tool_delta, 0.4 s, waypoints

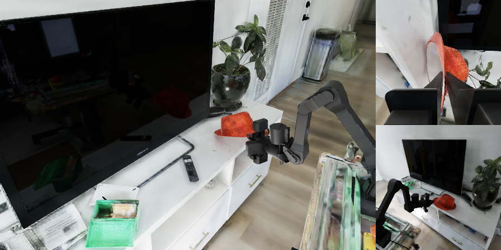R 278 623 899, -43 24 87, -12 -97 20, 3. Camera 944, 1 54 84, 100 -2 0

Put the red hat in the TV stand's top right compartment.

R499513497500500500497
